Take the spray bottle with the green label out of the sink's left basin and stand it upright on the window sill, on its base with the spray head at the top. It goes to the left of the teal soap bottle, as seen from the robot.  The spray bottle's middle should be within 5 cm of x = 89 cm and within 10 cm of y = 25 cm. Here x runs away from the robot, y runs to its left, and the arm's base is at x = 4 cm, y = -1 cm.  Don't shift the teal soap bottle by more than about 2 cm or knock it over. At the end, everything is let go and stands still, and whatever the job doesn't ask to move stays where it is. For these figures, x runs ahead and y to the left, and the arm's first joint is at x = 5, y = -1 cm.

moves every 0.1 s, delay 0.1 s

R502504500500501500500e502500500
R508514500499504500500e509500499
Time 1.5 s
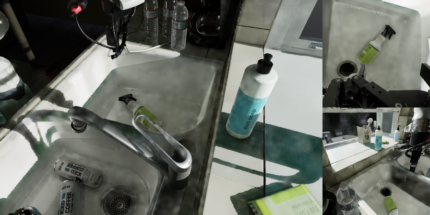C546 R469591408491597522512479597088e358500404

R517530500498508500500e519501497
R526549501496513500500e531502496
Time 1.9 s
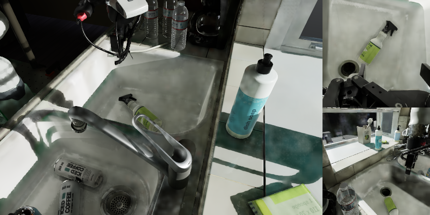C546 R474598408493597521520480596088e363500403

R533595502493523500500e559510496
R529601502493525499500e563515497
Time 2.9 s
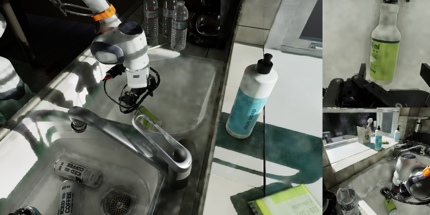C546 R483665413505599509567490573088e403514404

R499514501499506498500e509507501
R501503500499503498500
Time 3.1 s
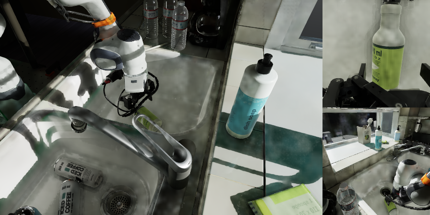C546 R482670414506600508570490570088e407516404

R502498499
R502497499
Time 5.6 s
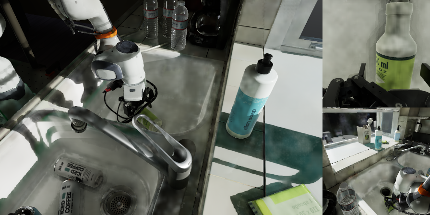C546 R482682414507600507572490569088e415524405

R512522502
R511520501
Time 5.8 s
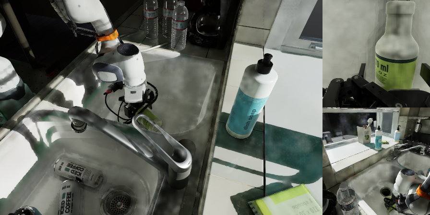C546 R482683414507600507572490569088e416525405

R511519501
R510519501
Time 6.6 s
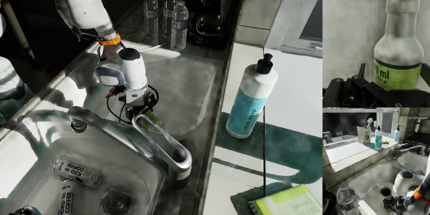C546 R483688415507600507572490569088e419528405

R508510500501500500495
R508509500
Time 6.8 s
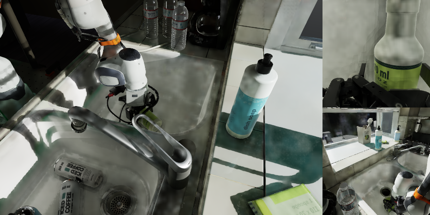C546 R483688415507600507572490569085e420528405

R508509500
R507509500
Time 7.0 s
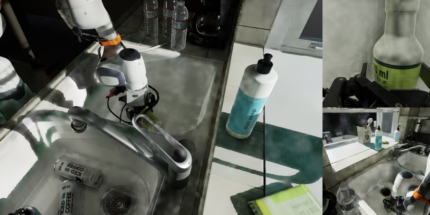C546 R483688415507600507572490569083e420529405

R505507499
R503504499
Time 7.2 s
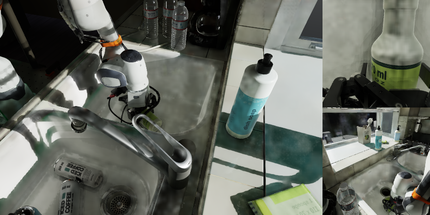C546 R484690415507599507572490569083e421530405

hold
hold
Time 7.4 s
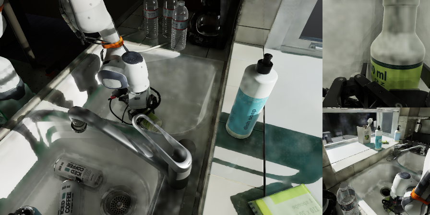C546 R485691414507599507572490569083e422531404

R499497501
R498497501500500500460
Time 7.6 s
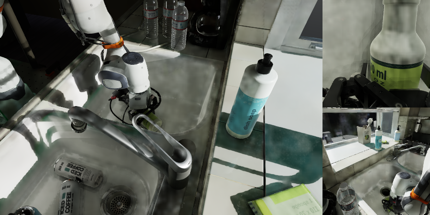C546 R485691414507599507572490569083e422531404

R498498501500500500460
R498498500500500500460
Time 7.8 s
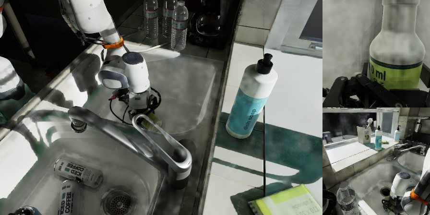C546 R485691415507599507572490569075e422531404

R498498500500500500460
R498498500500500500460
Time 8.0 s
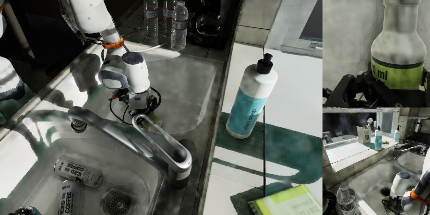C546 R485691415507599508572490569067e422531404

R498498500500500500460
R498498500500500500460
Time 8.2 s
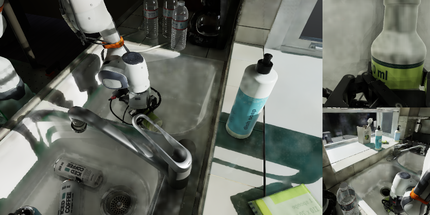C546 R485691415507599508572490569067e422531404

R498498500
R498498500
R498498500
R498498500
R498498500
R498498500
R498498500
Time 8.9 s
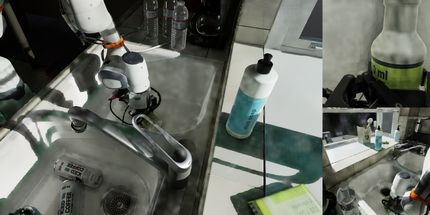C546 R485691415507599508572490569067e422531404

R499498500
R500498500
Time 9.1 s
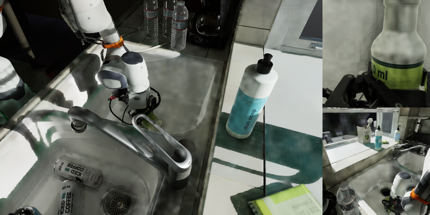C546 R485691415507599508572490569067e422531404

R501498499
R502498499
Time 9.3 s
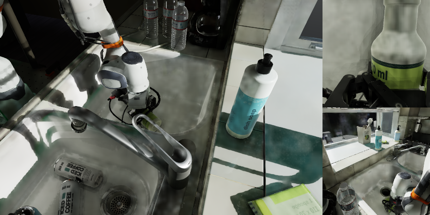C546 R484691415507599508572490569067e422531404

R502498499
hold
hold
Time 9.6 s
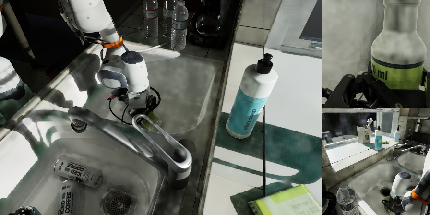C546 R485690415507599508572490569067e422531404

hold
hold
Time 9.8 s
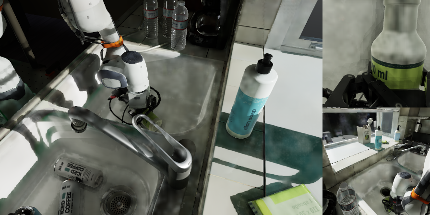C546 R485690414507599508572489569067e421530404

hold
R500488499500502500490
R501475499501504500490
R505457494503507501490
R507442490504509502490
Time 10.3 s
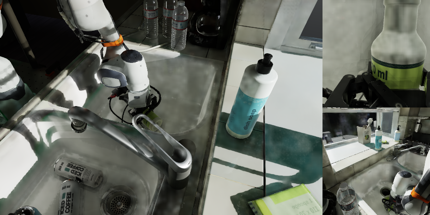C546 R486686414509599508573488567067e419528404

R511431484506512503490
R513425480507514503490
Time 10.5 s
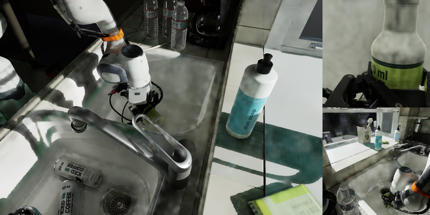C546 R488680412509599509575487565067e416524403

R514424479509516503490
R516426479510517503490
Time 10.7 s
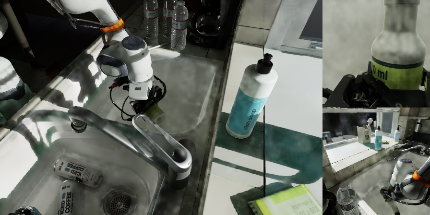C546 R491666408509599513580485557067e408517400

R519427482512518502490
R524428485513518501490
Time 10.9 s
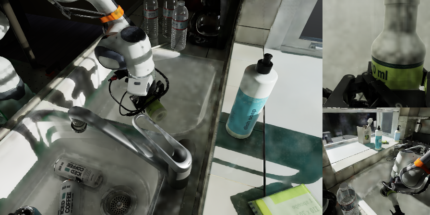C546 R493655404510598517585482550067e401513399

R528428490516519500490
R531428494518519500490
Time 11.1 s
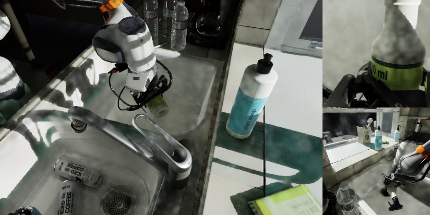C546 R496647401512597521588479543067e397510398

R534430498519519499490
R536432501520519498490
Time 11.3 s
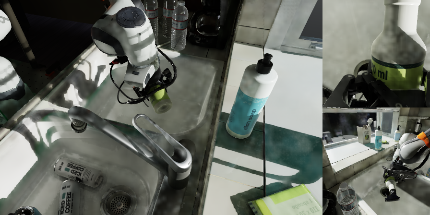C546 R500637400516595528591475532067e393508397

R538435505521518498490
R540438507522518498490
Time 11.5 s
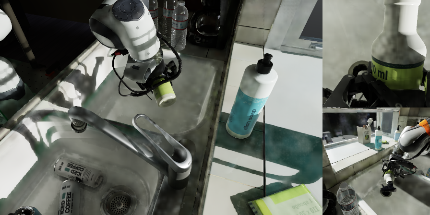C546 R504626399521591535593470521067e390507397

R542441509523517498490
R544443510523517498490
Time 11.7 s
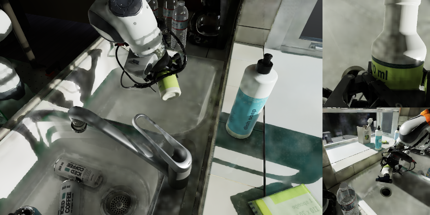C546 R509617400527587542594466510067e388506397

R546446510523516498490
R548448510524516497490
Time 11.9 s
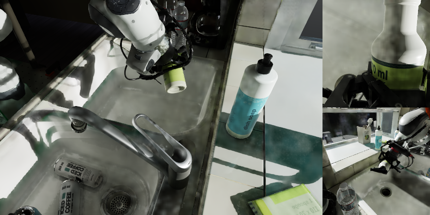C546 R516607401535579550593462495067e388506396

R550451510524516497490
R552455509525516498490
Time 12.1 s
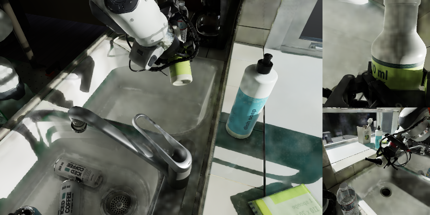C546 R520601402540574554591461487067e388506396

R555460508525515498490
R558464508526514498490
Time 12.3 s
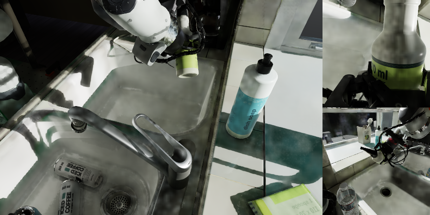C546 R526594403547567558588460475067e388506396

R560469507525513498490
R560473506525513498490
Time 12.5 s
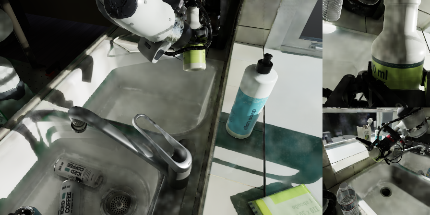C546 R532588404553559561585461464067e390507395

R549481504520509499490
R550484503520509499490
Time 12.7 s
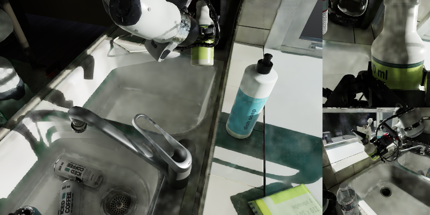C546 R539584405558551563581464455067e393509394

R554484503521510498490
R546487502518508499490
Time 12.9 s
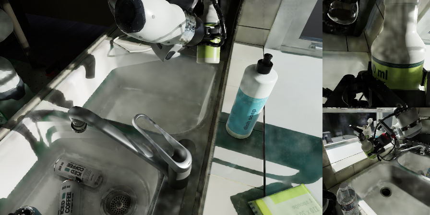C546 R544582406562545565579467448067e396510393

R551491502519509498490
R555492501521511498490
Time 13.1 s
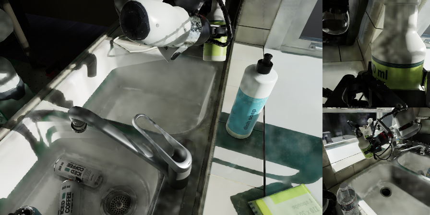C546 R549580407565538566576470442067e399512392

R547495500517509498490
R551499500518510498490
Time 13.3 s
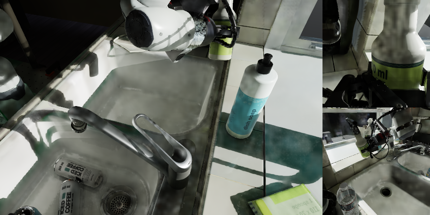C546 R554578407569532565572474436067e402514391

R555502500520511497490
R547502500516509497490
